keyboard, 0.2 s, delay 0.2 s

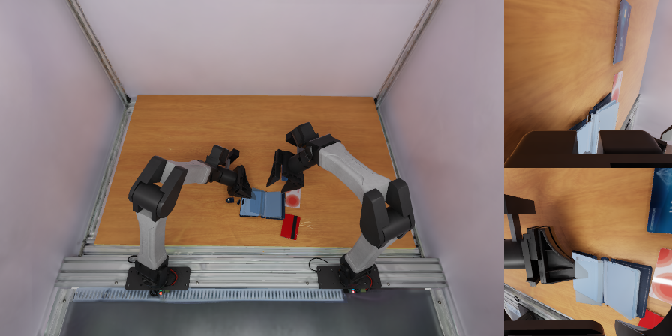R 88 827 406, -55 83 4, 83 55 -8, 61. L 11 921 412, 85 53 -7, 53 -85 1, 0. Camera 947, 1 86 50, 100 -1 0

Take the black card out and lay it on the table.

R> z2 L> d16 f1
